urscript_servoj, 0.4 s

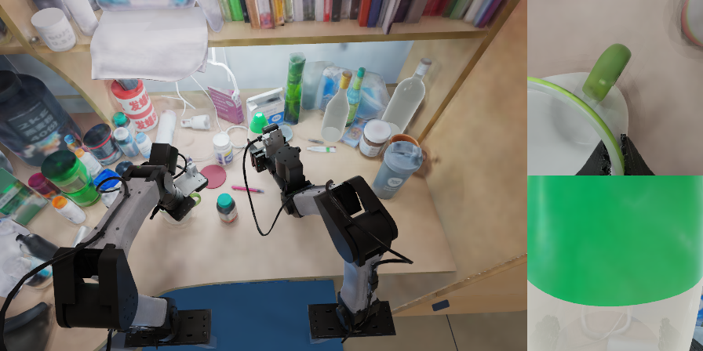R joints 25 109 48 53 0 0, 471 -17 157, 90 41 -14, 41 -91 0, 61. L joints -5 85 59 -52 2 38, 293 200 98, 20 -6 -98, -68 -73 -9, 8. Camera -88 -14 897, 51 -1 -86, -4 -100 -1
servoj([0.4276, 1.9038, 0.8356, 0.9291, -0.0030, 0.0060]) # right
rq_move(90) # right
servoj([-0.0790, 1.4867, 1.0365, -0.9090, 0.0400, 0.6647]) # left
rq_move(232) # left

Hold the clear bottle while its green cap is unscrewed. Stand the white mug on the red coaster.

servoj([0.4298, 1.8681, 0.8436, 0.9161, -0.0017, 0.0137]) # right
rq_move(146) # right
servoj([-0.0800, 1.4574, 1.0664, -0.9039, 0.0435, 0.6632]) # left
rq_move(255) # left
